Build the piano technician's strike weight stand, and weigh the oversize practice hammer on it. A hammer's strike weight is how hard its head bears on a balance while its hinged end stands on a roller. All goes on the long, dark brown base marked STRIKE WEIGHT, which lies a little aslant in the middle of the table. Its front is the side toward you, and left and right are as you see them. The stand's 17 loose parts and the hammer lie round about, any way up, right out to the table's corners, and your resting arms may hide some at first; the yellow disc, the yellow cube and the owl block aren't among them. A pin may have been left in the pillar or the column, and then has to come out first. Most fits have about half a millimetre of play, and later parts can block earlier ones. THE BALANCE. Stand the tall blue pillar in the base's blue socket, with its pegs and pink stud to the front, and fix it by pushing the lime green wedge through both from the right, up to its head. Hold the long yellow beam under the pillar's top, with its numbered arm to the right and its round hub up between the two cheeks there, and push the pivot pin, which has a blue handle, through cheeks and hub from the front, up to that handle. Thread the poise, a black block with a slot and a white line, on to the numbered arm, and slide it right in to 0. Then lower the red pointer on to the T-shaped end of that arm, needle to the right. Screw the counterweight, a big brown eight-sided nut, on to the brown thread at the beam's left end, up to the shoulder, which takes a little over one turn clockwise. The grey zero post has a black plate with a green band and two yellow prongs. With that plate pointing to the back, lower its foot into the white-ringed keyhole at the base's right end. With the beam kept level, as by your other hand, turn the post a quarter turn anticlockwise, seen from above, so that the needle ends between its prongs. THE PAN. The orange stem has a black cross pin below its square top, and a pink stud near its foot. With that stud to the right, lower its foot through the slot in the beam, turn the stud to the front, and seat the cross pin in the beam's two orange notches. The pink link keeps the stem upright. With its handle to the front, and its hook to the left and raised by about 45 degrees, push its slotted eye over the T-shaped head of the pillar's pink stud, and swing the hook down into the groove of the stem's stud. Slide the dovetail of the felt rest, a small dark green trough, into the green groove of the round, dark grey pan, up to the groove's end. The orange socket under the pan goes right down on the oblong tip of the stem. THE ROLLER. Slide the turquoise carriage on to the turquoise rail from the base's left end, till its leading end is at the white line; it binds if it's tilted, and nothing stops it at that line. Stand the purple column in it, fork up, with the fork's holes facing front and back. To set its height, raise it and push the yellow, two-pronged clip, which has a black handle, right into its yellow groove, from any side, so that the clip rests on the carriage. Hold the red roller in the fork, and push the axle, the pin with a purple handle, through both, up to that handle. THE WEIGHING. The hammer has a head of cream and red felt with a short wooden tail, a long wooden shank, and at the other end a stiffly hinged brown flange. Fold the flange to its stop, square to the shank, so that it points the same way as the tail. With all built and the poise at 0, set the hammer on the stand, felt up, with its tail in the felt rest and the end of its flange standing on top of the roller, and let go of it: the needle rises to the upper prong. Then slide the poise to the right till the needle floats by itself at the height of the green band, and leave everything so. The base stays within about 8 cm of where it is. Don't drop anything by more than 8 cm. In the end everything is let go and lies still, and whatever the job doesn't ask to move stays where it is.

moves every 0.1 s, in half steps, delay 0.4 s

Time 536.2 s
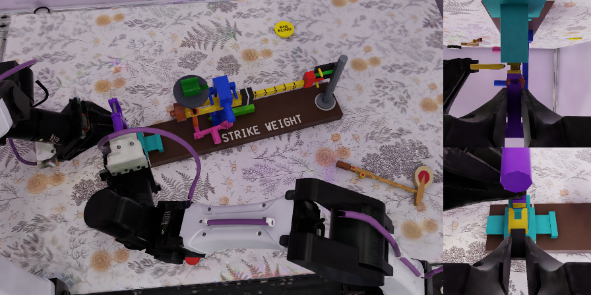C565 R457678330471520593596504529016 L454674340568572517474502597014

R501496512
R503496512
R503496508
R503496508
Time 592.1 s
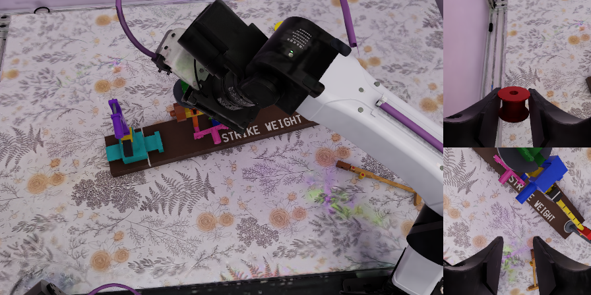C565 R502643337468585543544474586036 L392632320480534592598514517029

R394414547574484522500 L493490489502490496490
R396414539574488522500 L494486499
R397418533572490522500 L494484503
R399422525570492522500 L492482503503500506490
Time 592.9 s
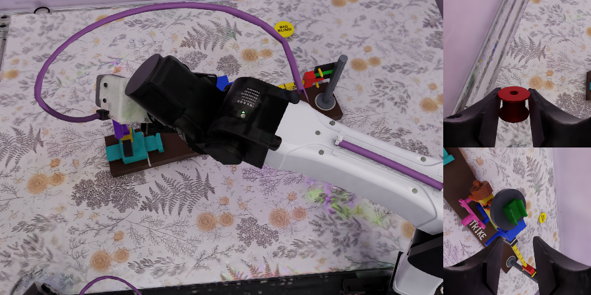C565 R484638341460562568514431571036 L390638306462545581590498543029

R408446474573506520500 L496480504505500506490
R415458459571510520500 L496486504503500506490
R424466449568516524500 L496492502
R443484445562520525500 L498494502
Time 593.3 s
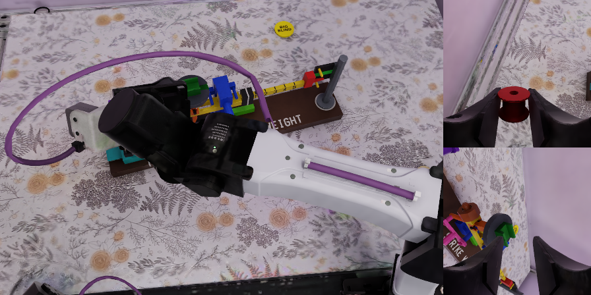C565 R473636339458548577503416554036 L389637306462544581590498544029

R459498444556524527500
R475524446548528530500
R483548444542530530500
R493556467531528533500
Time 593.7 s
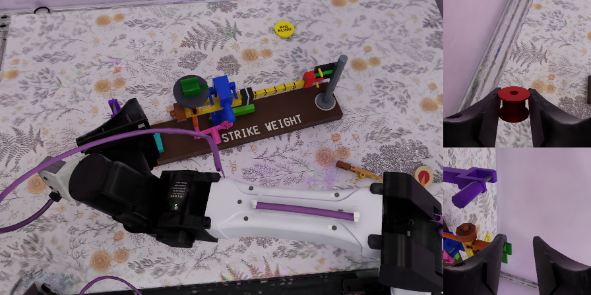C565 R461641331458530585490405529036 L389635307461542582590499544029

R499554490523526534500
R505522514517520540500
R508482527510514545500
R512450525508512549500
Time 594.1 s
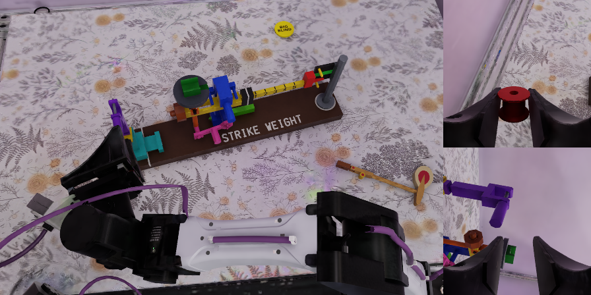C565 R454650324463515592484402510036 L388635307460542582590500544029

R512444519506510549500
R509448509506508547500
R506450501506506547500
R504450498506506547500
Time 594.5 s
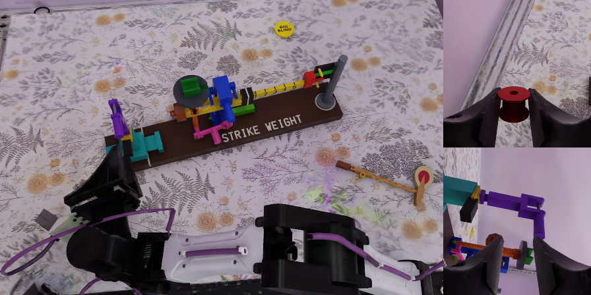C565 R452662324468510594480402504036 L388635307460542581590500544029

R506452499504506545500
R504456498504504543500
R502460498503504538500
R502464498503502536500
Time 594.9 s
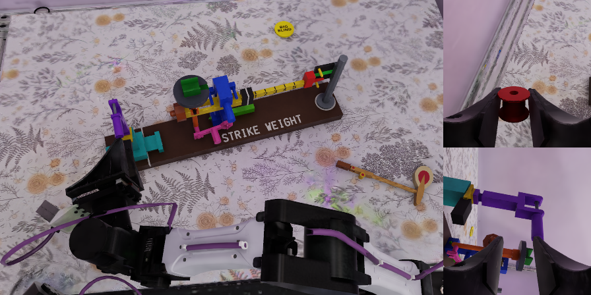C565 R453661326469509595482402503036 L388635307460542581590500544029

R500468498503500532500
R498474498502500528500
R498480498502498522500
R498484498500498518500
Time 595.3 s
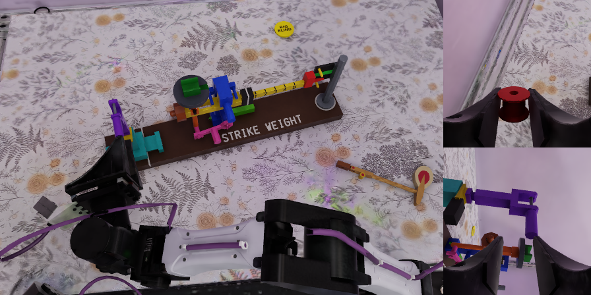C565 R453658326471506595487401503036 L388635307460542581590500544029

R498488498501498514500
R498494498501498508500
hold
hold
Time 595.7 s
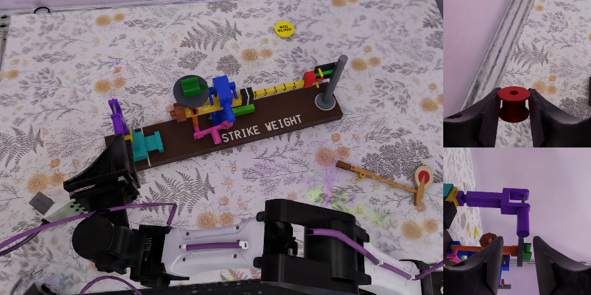C565 R454656326471503596496400502036 L388635307460542581590500544029

hold
R500504500
R500504500
R500504500
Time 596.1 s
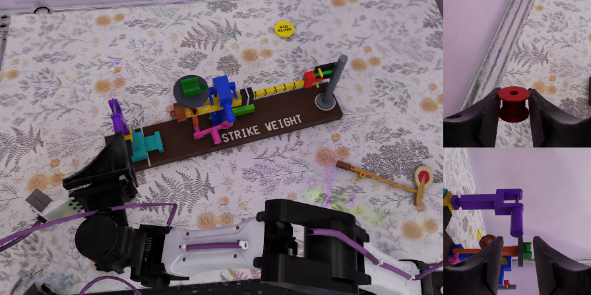C565 R454654326471501596502400501036 L388635307460542581590500544029

R500504500
R500504500
R500504500
R500504500
R497506512
R494504520500502498500
R494504524
R493504530
R491504531
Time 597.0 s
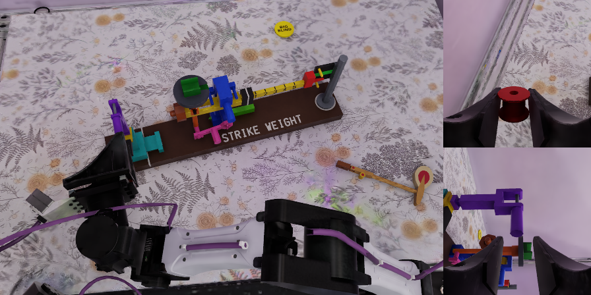C565 R454655326471501596502400501036 L388635307460542581590500544029

R487504531
R488504525
R488502521
R488502519
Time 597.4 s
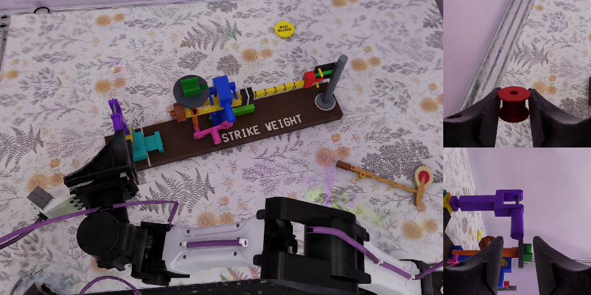C565 R454655328471501596502400501036 L388635307460542581590500544029

R488502519
R488504521
R490504519
R490504517
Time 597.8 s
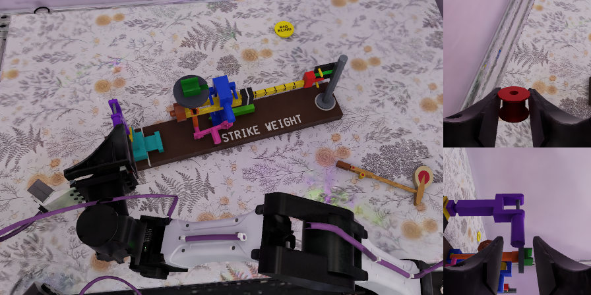C565 R454655330471501596502400501036 L388635307460542581590500544029

R491504513
R491502511
R493504511
R493504511
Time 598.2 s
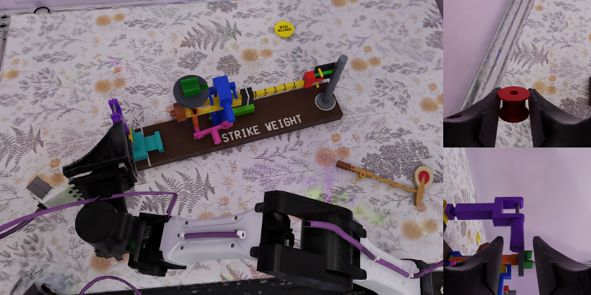C565 R453655331471501596501400501036 L388635307460542581590500544029

R495504512500502500465
R497502508500502500465
R500500504500500500477
R500504502500500500487
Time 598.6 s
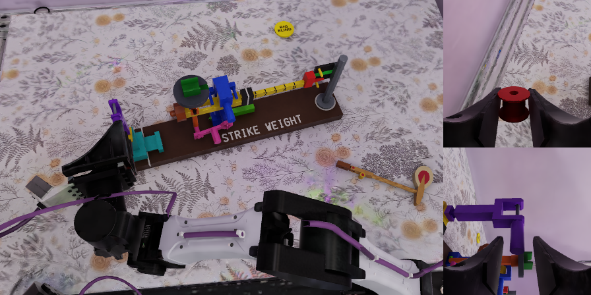C565 R453655332471501596502400501036 L388635307460542581590500544029

R502502502500500500487
R502502502500500500487
hold
hold
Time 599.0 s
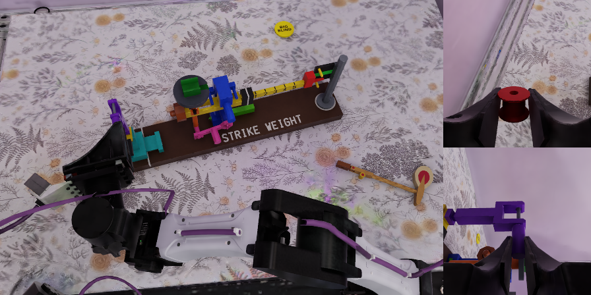C565 R452655333471501596501400501014 L388635307460542581590500544029

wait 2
R503502488
R504502476
R507502466
R510502459
R514502453
R515502447
R514502451
R514502451
R516502455
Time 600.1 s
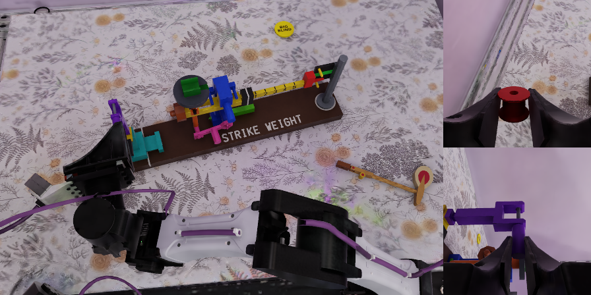C565 R452655332471500596503400501014 L388635307460542581590500544029

R516502453
R514502457
R514502457
R514502457
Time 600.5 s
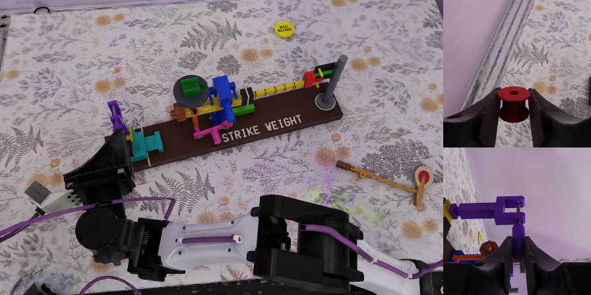C565 R453655329471499596503400500014 L388635307460542581590500544029

R516502455
R514502459
R513502463
R511502469
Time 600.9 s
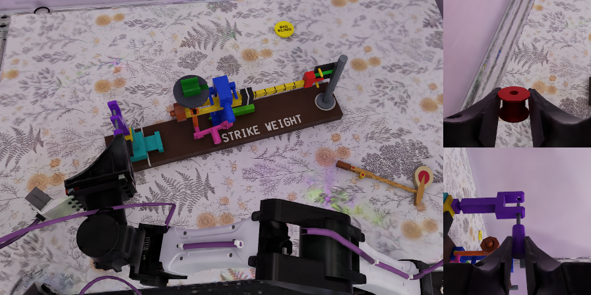C565 R453655327471499596503400500014 L388635307460542581590500544029

R511502471
R511502471
R511502471
R510502475
